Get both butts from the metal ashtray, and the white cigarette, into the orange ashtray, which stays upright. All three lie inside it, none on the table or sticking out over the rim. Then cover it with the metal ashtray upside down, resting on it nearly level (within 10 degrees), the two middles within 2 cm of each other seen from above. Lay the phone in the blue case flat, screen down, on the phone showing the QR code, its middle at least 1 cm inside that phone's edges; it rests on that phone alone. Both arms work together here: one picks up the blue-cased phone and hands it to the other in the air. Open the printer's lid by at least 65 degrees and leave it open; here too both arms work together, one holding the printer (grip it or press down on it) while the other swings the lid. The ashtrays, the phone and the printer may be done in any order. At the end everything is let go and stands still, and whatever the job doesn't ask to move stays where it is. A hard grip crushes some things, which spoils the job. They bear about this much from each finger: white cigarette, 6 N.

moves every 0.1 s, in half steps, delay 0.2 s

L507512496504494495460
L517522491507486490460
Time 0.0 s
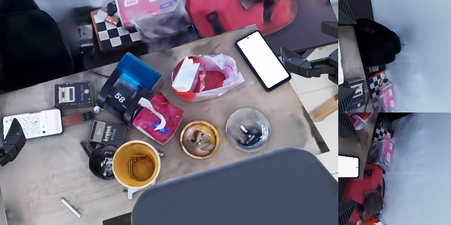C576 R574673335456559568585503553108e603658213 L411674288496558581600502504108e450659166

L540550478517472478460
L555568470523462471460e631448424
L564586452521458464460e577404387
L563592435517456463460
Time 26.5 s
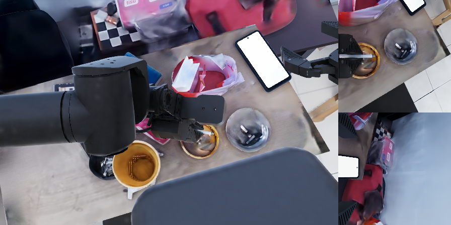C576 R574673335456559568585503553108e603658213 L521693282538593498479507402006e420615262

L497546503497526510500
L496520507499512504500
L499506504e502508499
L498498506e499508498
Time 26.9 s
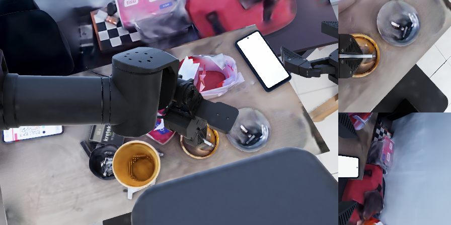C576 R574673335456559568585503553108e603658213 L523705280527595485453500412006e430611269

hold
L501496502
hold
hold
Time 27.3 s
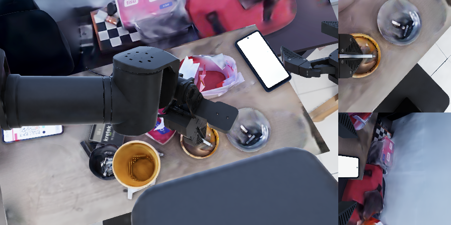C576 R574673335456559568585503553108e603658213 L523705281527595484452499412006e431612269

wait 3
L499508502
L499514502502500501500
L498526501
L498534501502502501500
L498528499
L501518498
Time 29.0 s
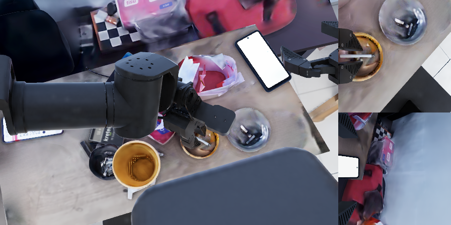C576 R574673335456559568585503553108e603658213 L522711281527595486451501413020e431616268

R493510488499494498460 L498484501497494497500
R486518477499488496460 L495468503493486494500
R471542450497476491460 L487434509485470487500
R461560428493468488460 L480406513478458481500
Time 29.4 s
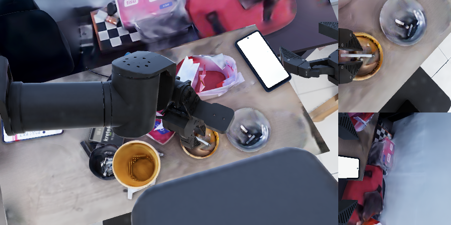C576 R573674333454559567584502555096e604657211 L522709281528595485454499411020e429616267

R454574409492462485460e577424443 L457406527477450479500
R452576407492460483460e583418458 L441418531477450479500
R455578399489464482472 L418438536475448480500e421514414
R455572399488470484486 L407448539475448478500e429514408
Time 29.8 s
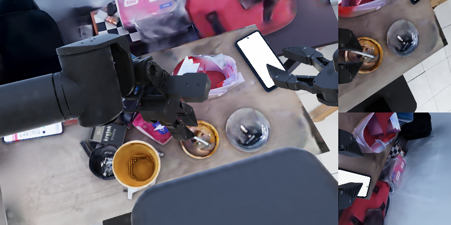C576 R564684320446564554569497572043e614647202 L515692284546587481482487402020e416615258

R455560397484490485495 L401460538473446478500
R456552395482508484500 L400464542475446480500
R458544410481520488500 L405468541473446479500
R464544425478526489500 L409470540473444479500
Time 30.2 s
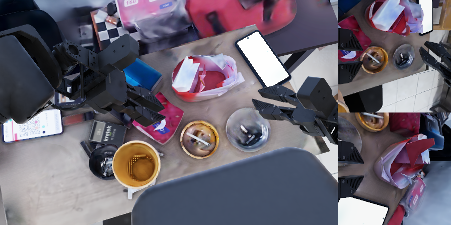C576 R558697304448574542558495581023e622637197 L499683290563576484512471405020e402617242

R475530457484520491500 L412474537473444479500
R480516484490512497500 L415474533473444479500e481502438
R491508502498506499500 L418476532471444479500e484504441
R495502503e504504507 L420476533471444479500
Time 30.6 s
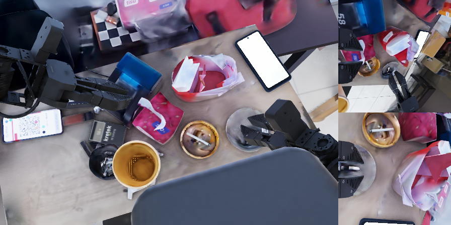C576 R552706289462585538570500571022e616640194 L479675298579561500542446427020e395615226

Re510500509 L422478531471446479500
L423480527473448479500
L442490519481462488500
L461496512487476494500
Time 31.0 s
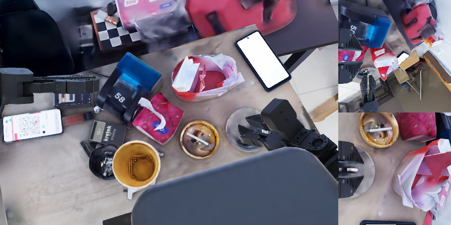C576 R551707289463585538572500570022e615641195 L464669305584550521554426461020e392614216

L486496504495490496500
L494502500
hold
hold
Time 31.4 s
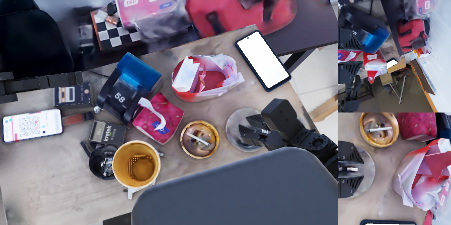C576 R551707289463585538572500570022e615641195 L457668307583548530555420475020e391612212

hold
R499508502
R498516501500504500500
R498528501
R495534503498504499500
R498528501
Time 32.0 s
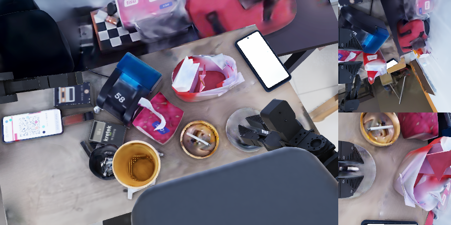C576 R551709289463585539572500569022e615641195 L457668307582548530555420475020e391612212

R496516501
R498508501502500501485
R498502501502500501485e508498507
R499502498500502500489e508498507
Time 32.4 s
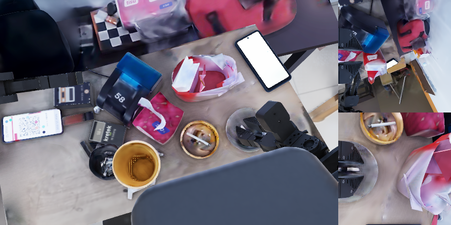C576 R551713290464585539573499568020e614642195 L457668307582548530555421475020e391612212

hold
hold
hold
hold
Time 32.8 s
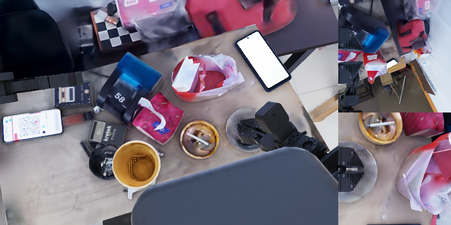C576 R551713290464585539574499568007e615642196 L457668307582548530555421475020e391612212

hold
R500488500
R498474499
R477460500506486508500
R456456495511472514500
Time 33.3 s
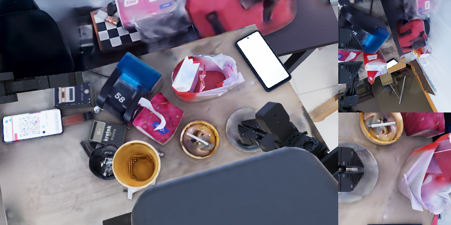C576 R551712289465585539574499568007e616641196 L457668307582548530555421475020e391612212

R435478481514454515500
R412494472517440520500
R410506457507432506500
R412502453501430490500
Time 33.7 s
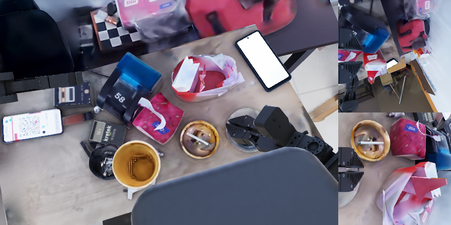C576 R539705288447577535555500584007e624638202 L457668307582548530555421475020e391612212

R413490468501430484500
R421488472497432480500
R447494491501450484500
R468498503503466490500
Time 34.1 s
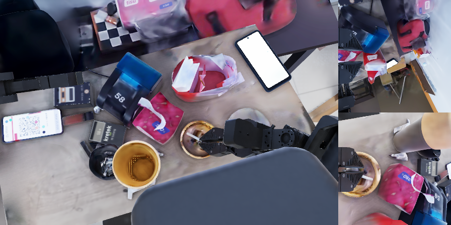C576 R523707277442581505510501600007e631643229 L457668307582548530555421475020e391612212

R489502503501484496500
R498500508
hold
hold
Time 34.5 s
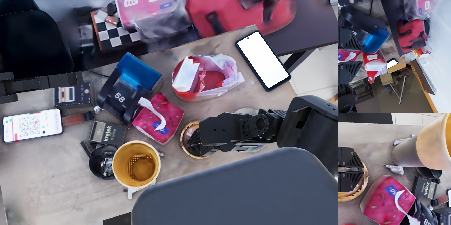C576 R518706277447585494490501599007e627646249 L457668307582548530555421475020e391612212

R498506501
R495510503
R495518503502500501500
R494522505
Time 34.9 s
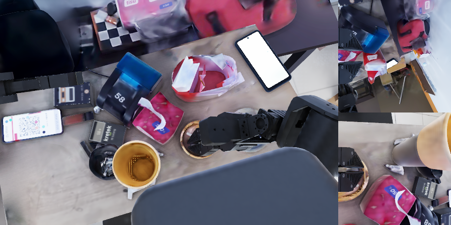C576 R518707277448585494489501599007e627646249 L457668307582548530555421475020e391612212

R496520499
R498514499
R496506499502500501511
R498502499502500501511
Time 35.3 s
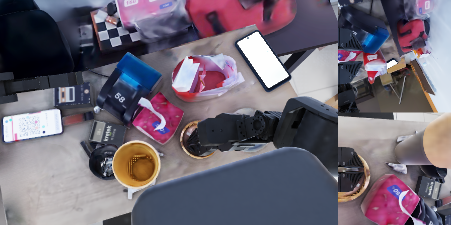C576 R517711277447585494489500599007e627647248 L457668307582548530555421475020e391612212

R497500497500500500509
hold
R496498499
R496496501
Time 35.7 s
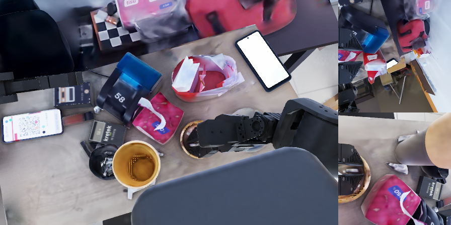C576 R517712277448585495489499599016e627647248 L457668307582548530555421475020e391612212

hold
hold
hold
hold
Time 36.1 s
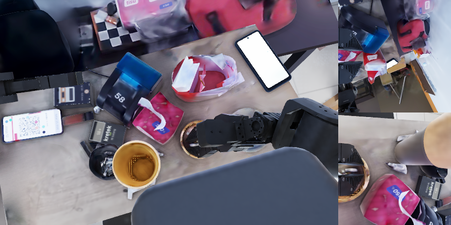C576 R517711277448585495489499599017e626647248 L457668307582548530555421475020e391612212

R502490501
R504478499
R526466503501488496500
R550462506504476493500
R585472517507462490500
R610486516508452486500
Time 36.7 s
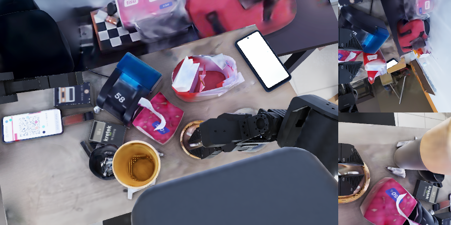C576 R520707276449586491483500599017e629642251 L457668307582548530555421475020e391612212

R629498521509454482500
R630500517507458483500
R609512513505462485500
R590522512505464485500
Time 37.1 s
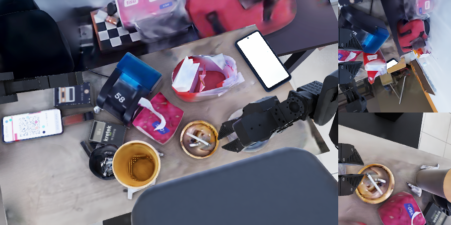C576 R539703278460590481453497588017e642620260 L457668307582548530555421475020e391612212

R551524505503474488500
R526522505502484492500
R501512498500494500500
R499504502
